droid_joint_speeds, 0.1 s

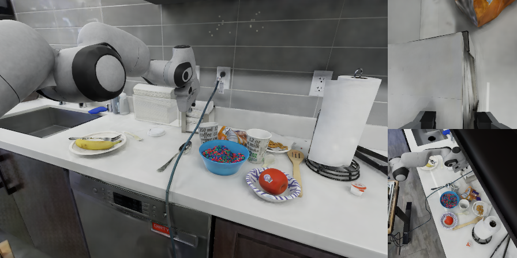R joints 18 63 -8 -45 8 126 127, 834 215 137, 32 8 -94, -89 -32 -33, 35. Camera 137 -371 400, 72 58 -38, 64 -77 1

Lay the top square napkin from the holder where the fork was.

[0.00, 0.02, 0.00, 0.05, 0.00, -0.03, 0.00, 0.53]
